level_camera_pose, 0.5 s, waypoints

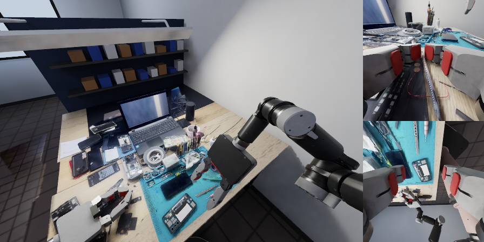R 87 565 227, -40 90 -19, 41 -1 -91, 106. L -262 673 267, 66 23 71, 73 3 -68, 7. Base. Camera 691, 0 62 78, 100 0 0
R522641307460590481541499409106 L434668317566523571573503432007 B500500500

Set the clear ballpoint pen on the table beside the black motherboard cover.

R522641307459590482539499408106 L435668317566524571573503432008
